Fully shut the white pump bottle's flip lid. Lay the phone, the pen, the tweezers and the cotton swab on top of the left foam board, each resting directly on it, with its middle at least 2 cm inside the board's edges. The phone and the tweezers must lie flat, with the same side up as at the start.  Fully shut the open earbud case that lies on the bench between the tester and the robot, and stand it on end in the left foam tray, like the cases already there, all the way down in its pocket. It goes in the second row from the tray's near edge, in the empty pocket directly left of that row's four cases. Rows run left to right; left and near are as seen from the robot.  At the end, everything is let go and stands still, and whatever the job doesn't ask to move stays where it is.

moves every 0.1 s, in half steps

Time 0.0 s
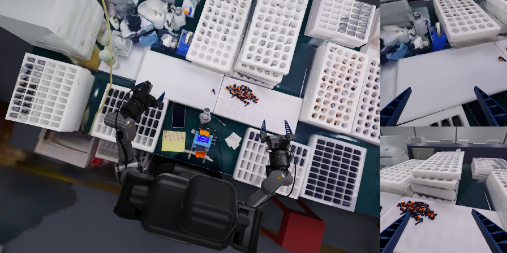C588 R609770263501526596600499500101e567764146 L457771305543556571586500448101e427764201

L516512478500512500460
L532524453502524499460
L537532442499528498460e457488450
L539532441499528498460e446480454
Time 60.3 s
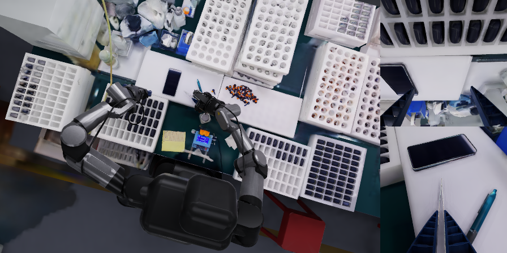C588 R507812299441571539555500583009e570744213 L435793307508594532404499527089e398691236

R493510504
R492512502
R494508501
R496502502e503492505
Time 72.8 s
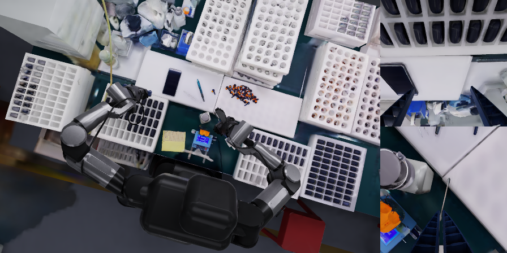C588 R544806264480594528583501557004e602733200 L435793307508594532404499527089e398691236

R480492577502484499500
R486494550502488499500
R487498552500488500500
R483504561500484500500
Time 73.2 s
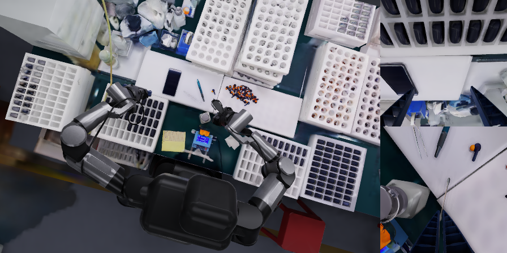C588 R541806276477594526576500565004e595731208 L435793307508594532404499527089e398691236

R480502569502486499500
R486502550500488500500
R489512535500492500500
R492520527500496500500
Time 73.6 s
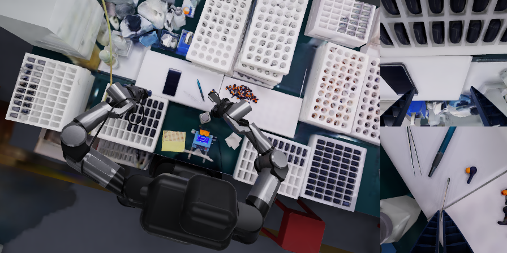C588 R538808286476594524571500571004e587731215 L435793307508594532404499527089e398691236

R492524518500496500500
R495520516500496500500
R496516514
R497512511500498500500
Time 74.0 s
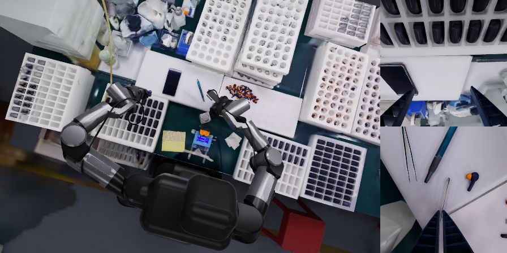C588 R537812289475594524569500572004e583731217 L435793307508594532404499527089e398691236

R498510508
R498510508499496498500
R496508509
R496508509
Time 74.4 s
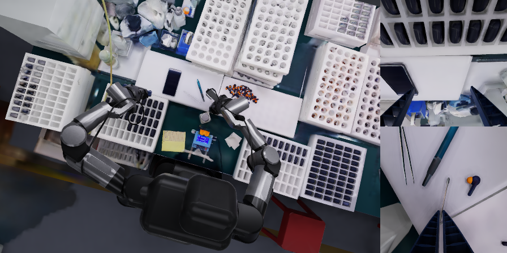C588 R536813290475594523568500573004e580732218 L435793307508594532404499527089e398691236

R498506505
hold
hold
hold
hold
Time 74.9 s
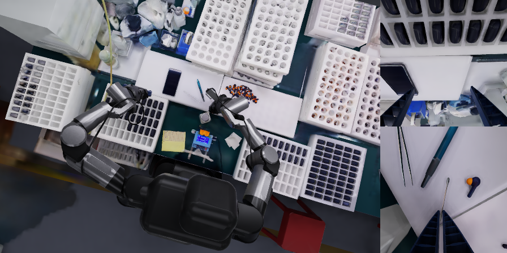C588 R536814291475594523568500573004e579732218 L435793307508594532404499527089e398691236

R500500500500498500516
R500500500500498500516
R500500500500500500511
hold
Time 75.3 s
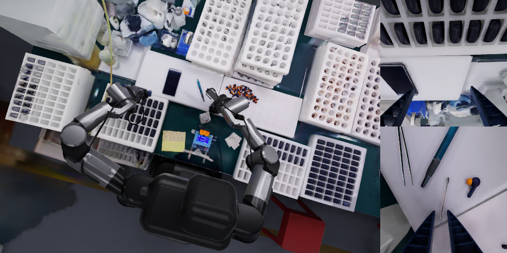C588 R536814291475594523567500574019e579732218 L435793307508594532404499527089e398691236

hold
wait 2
R503466496
R506430494
R511410499
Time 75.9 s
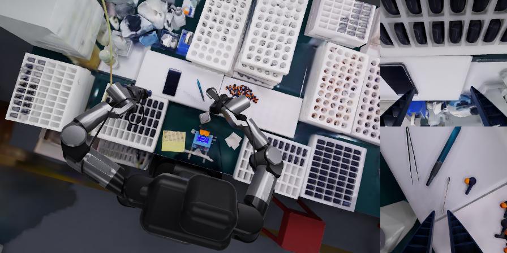C588 R537806289475594522567500574020e582729218 L435793307508594532404499527089e398691236

R511410499
R507446501
R504480503
hold
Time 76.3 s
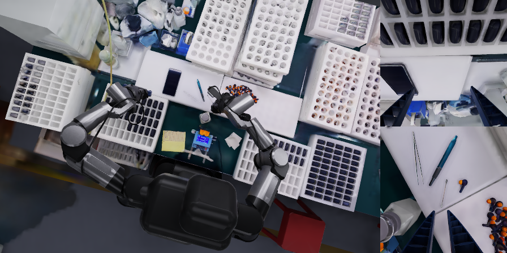C588 R537797289475594523567500574020e586725218 L435793307508594532404499527089e398691236

R504500500
R506500499
R504500500
hold
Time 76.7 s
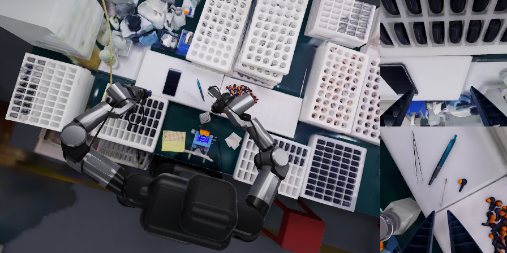C588 R538797289475594523567500574020e586725218 L435793307508594532404499527089e398691236

hold
hold
hold
hold
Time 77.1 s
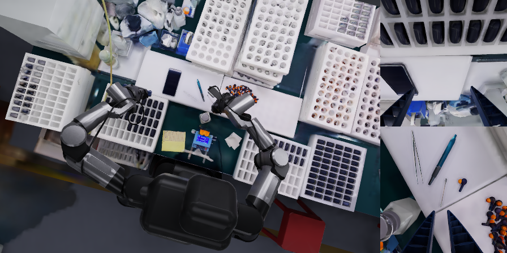C588 R538797289475594523567500574020e586725218 L435793307508594532404499527089e398691236

hold
hold
hold
hold
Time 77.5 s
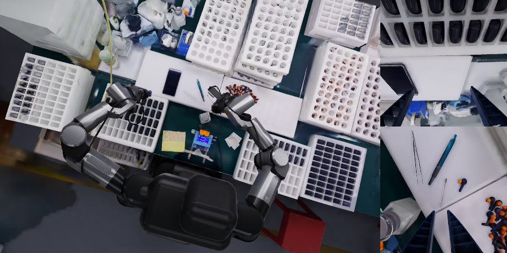C588 R538797289475594523567500574020e586725218 L435793307508594532404499527089e398691236

hold
hold
hold
hold
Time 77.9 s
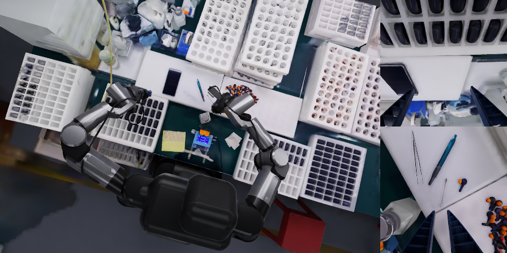C588 R538797289475594523567500574020e586725218 L435793307508594532404499527089e398691236

done
